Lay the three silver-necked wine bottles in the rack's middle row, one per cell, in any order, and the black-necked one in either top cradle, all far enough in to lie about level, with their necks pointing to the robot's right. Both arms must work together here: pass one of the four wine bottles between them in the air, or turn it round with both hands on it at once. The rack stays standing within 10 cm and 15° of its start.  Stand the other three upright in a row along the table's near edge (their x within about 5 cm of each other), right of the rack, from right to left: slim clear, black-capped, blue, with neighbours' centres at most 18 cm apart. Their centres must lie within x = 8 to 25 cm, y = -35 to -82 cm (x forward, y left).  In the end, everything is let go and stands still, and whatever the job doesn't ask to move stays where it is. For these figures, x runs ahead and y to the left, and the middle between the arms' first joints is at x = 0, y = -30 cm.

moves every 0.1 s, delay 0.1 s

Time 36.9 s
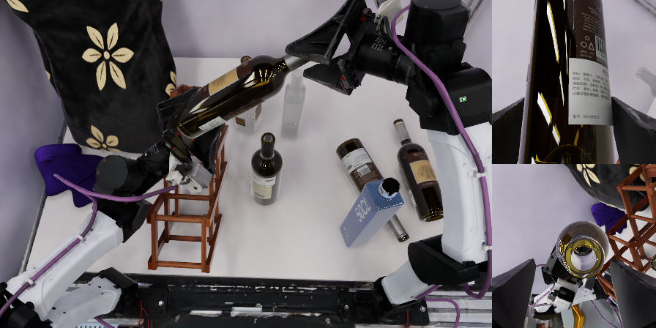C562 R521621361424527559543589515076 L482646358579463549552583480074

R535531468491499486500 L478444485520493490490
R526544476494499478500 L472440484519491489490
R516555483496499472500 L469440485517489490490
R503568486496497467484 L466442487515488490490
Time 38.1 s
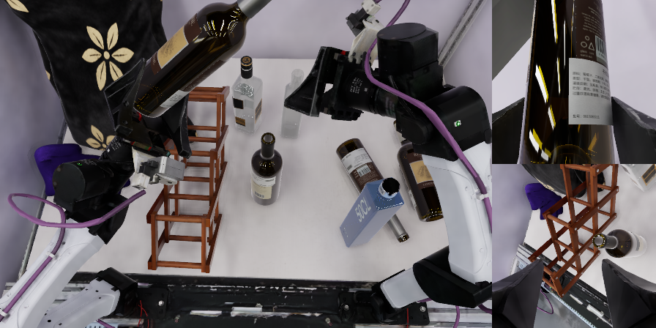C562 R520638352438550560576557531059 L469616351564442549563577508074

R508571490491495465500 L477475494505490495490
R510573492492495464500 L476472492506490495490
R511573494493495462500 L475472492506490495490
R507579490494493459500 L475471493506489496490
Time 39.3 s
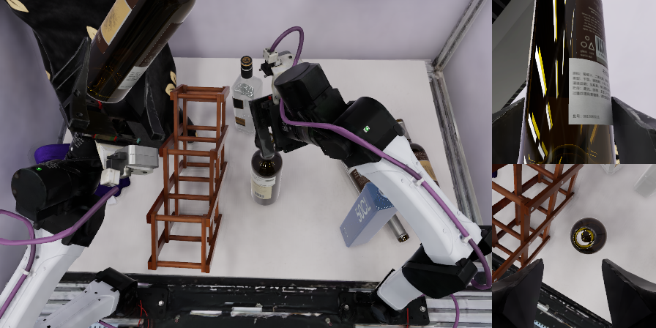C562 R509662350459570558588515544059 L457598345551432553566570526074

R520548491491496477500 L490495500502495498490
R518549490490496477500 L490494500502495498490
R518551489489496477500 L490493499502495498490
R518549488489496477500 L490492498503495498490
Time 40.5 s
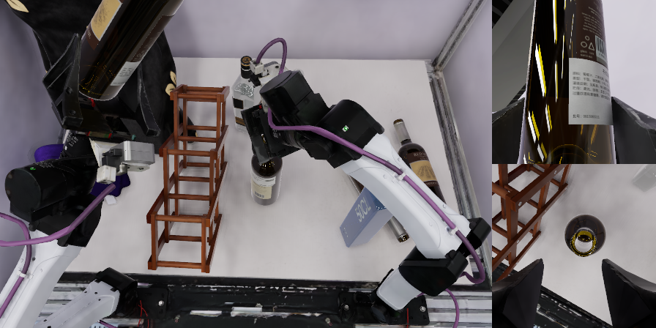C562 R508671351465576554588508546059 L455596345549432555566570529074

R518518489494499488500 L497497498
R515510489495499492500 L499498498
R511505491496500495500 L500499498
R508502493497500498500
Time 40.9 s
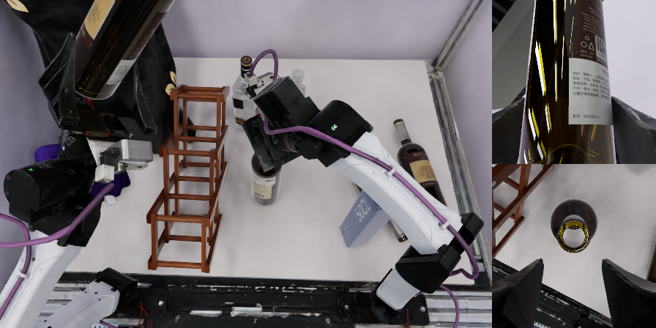C562 R512676349472582550588500548059 L453595345547430555566569531074

R504499495
R501498498 L502503502
R500497499 L502504502
R499496500 L502504503
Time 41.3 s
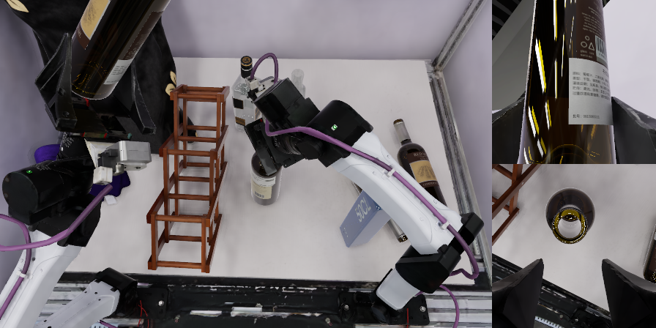C562 R513677347475584548588499548059 L453594345546429553567567532074

R499496500 L502504503
R499497500 L502504503
R499497500 L502504503
R499497500 L502504502
R499497500 L502504503
R499497500 L502504502
R499497500 L502503502
R499498501 L502503502
L502503502
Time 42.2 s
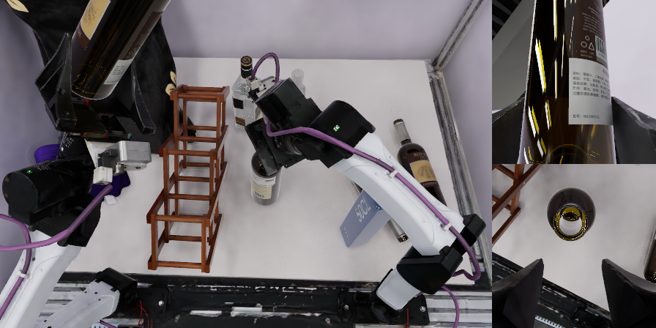C562 R513677347474584548588500548059 L453594345546429553567567532074

L502503502
L502503502
L501502502
L501502501
hold
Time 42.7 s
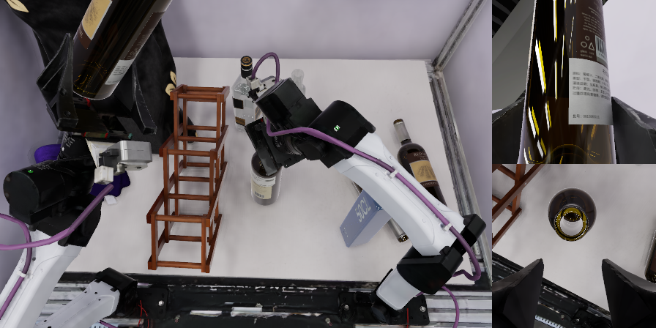C562 R513677347473583548588500548059 L453595345546430554566568532074

hold
hold
hold
hold
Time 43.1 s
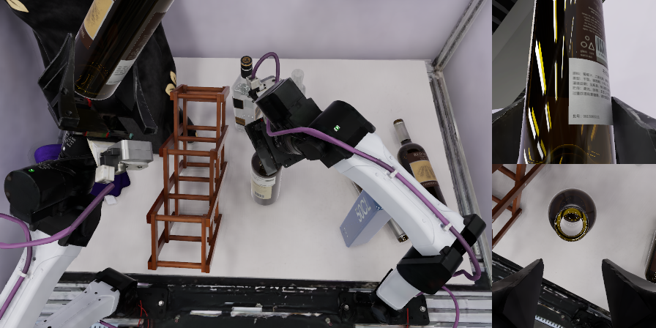C562 R513677347473583548588500548059 L453595345547430554566568531074

hold
R492507511503499502500
R486512519505499504500
R485514519505499504500
R488518517503498502500
R491517516
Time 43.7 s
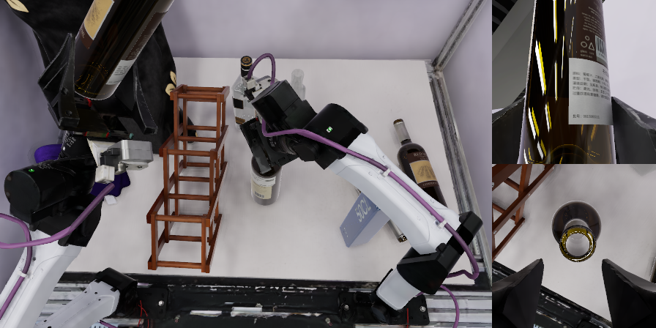C562 R510679350471581550588502548059 L453595345547430554566568531074

R494520515
R496518511
R497518509499499498500
R498517507499499497500
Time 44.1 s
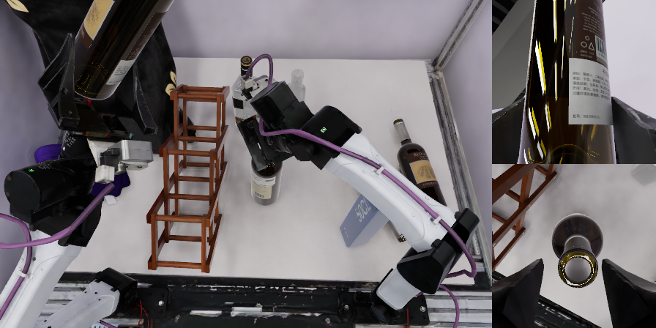C562 R508682354468579552588503548059 L453595345547430554566568531074

R499520507498499496500
R501523506497500495500
R501524506497500495500
R501524506497500495500
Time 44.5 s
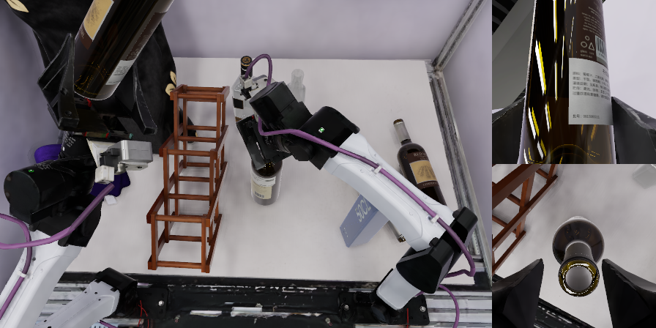C562 R507684354468579552588503548059 L453595345547430554566568531074

R502521505497500495500
R503519504497500495500
R503517503497500495500
R503516503497500495500
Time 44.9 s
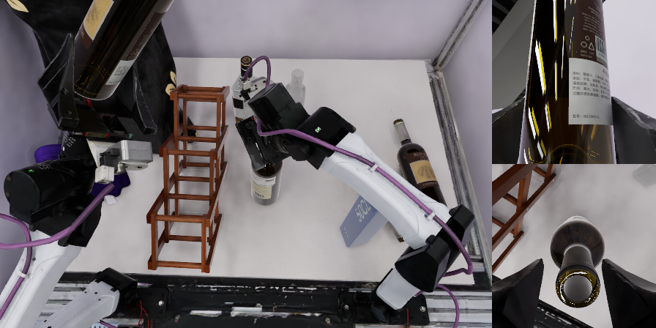C562 R507686355469580552588503548059 L453595345547430554566568531074

R503516503497500495500
R503516502497500495500
R504515502497500496500
R504513502498500496500
R504509501498500497460
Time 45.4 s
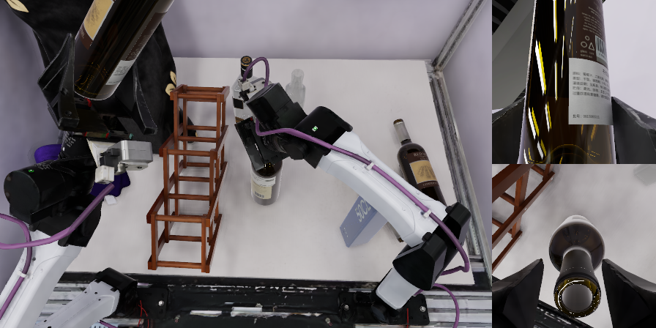C562 R507688355471581551588502547059 L453595345547430554566568531074

R502504500499499498460
R501501499500499499460
R500501499500499499469
R500501499500499499469
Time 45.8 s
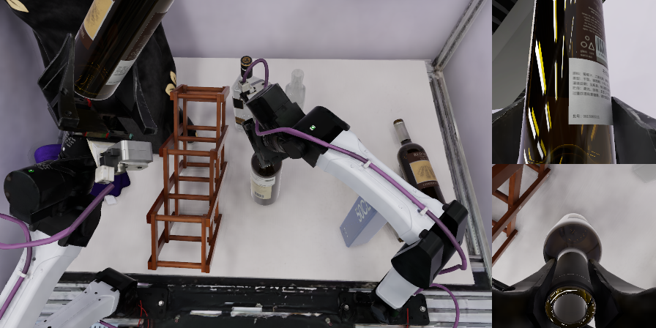C562 R508689356472582550588501547032 L453595345547430554566568531074

R500501499500499499469
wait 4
R499483502502500502490
R498465504504501504490
R499447501504501509490
R499429497506502515490
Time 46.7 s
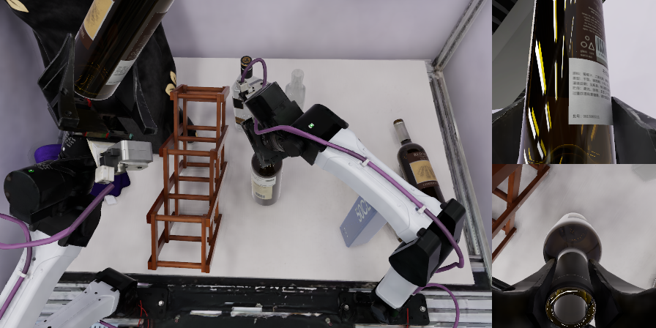C562 R508689356474584548588500548032 L453595345547430554566568531074

R507419481504504524490
R506432483504504523490
R513433468499505526490
R519429455497505530490
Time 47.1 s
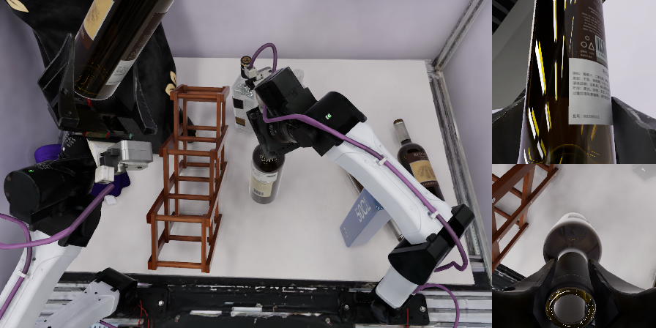C562 R510678353468582547588507547032 L453595345547430554566568531074

R513435462499505528490
R515429454499505531490
R515429449498505533490
R516431442494506536490
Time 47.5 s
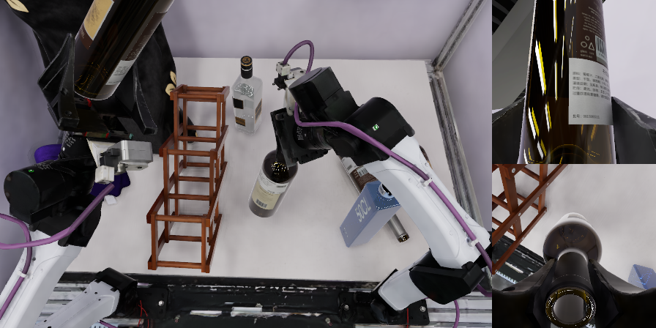C562 R518666341457579544588525541032 L453595345547430554566568531074

R510443454496505531490
R507444453495504532490
R504446452494503533490
R500446455492504536490
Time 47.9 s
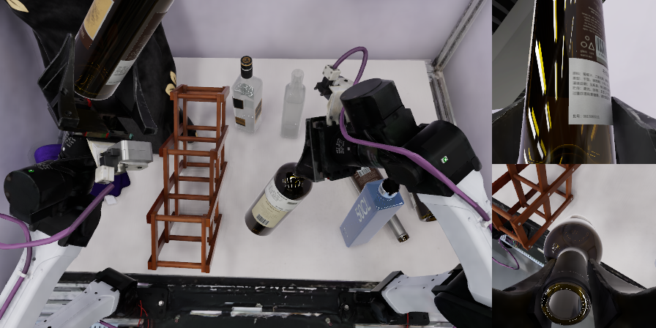C562 R523656329446572543584542535031 L453595345547430554566568531074

R497442454492504539490
R489440461493504542490
R482440470493503543490
R472442486494503544490
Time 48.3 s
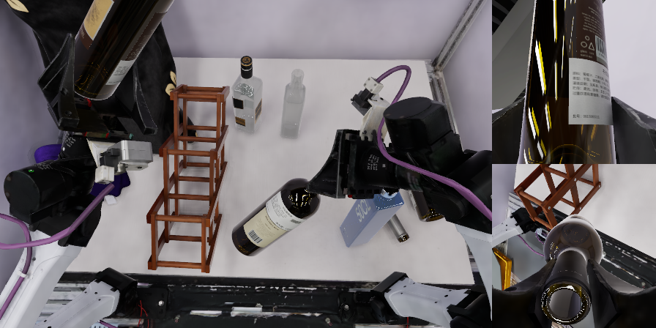C562 R527649318435564541575562523031 L453595345547430554566568531074

R466441499496504545490
R460442512498505546490
R459440519500506546490
R458441524501507546490
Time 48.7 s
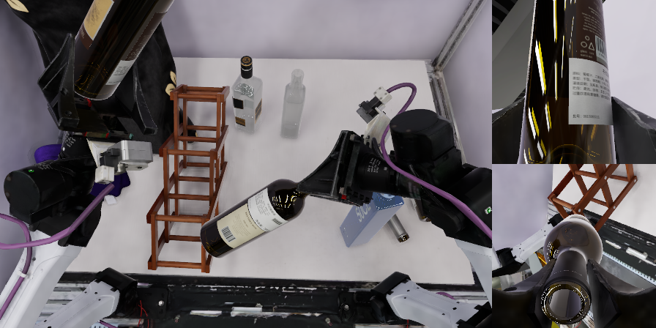C562 R521649318426553541560580507031 L453595345547430554566568531074

R467437519506506540490
R467437524508508540490
R476436517510506534490
R473446516507507534490
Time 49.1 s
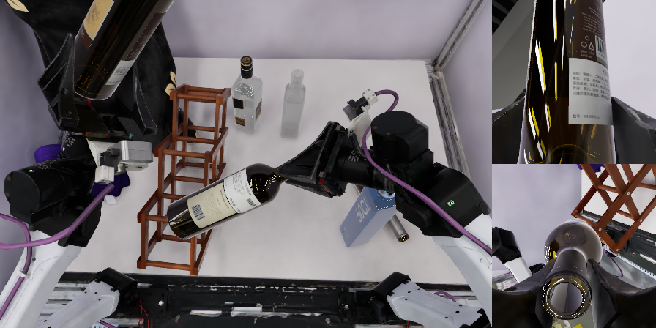C562 R512651326421541545544590495030 L453595345547430554566568531074

R471453514505508534490
R468457514504508534490
R469461513503509534490
R472455513504510534490
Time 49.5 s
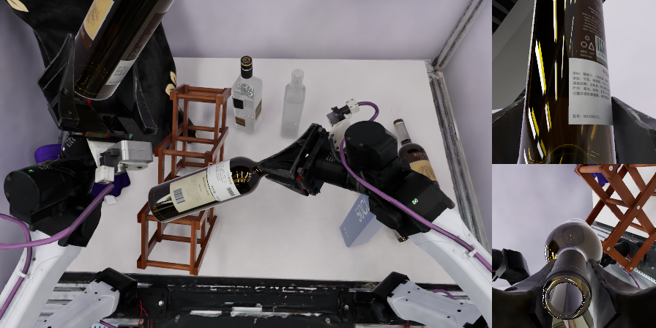C562 R505659332422538550536592486030 L453595345547430554566568531074

R473451512505510533490
R476448510506508532490
R482439508508506531490
R485435506509505531490
